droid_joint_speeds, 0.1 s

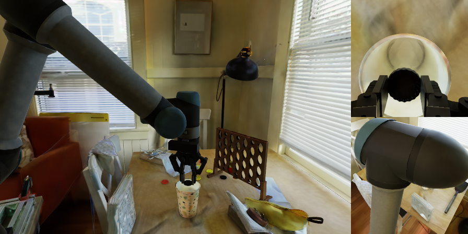R joints -188 -65 108 -133 -90 122, 580 51 136, 1 0 -100, -76 65 -1, 28. Camera 278 -531 501, 39 89 -21, 92 -40 0

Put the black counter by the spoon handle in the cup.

[-0.01, 0.04, 0.02, -0.06, 0.00, -0.01, 1.00]
